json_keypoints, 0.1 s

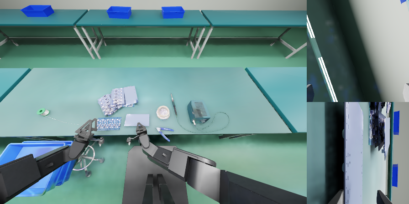R 404 127 36, 88 37 -30, 32 0 95, 33. L 383 369 199, 89 -35 28, 39 31 -87, 89. Base. Camera 220 26 702, 50 -1 -87, 0 -100 1
{"right": {"points": [298.9, 81.8, 72.1, 395.7, 126.5, 11.1, 412.8, 126.7, 61.2]}, "left": {"points": [275.9, 410.5, 165.5, 404.5, 385.4, 152.1, 361.7, 351.8, 246.4]}, "base": [0.0, 0.0, 0.000]}

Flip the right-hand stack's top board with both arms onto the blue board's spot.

{"right": {"points": [279.4, 69.3, 74.7, 371.7, 112.7, 4.6, 393.8, 114.3, 60.9]}, "left": {"points": [275.8, 410.4, 165.5, 404.8, 385.8, 151.7, 361.5, 351.9, 247.1]}, "base": [-0.1, -0.1, 0.000]}
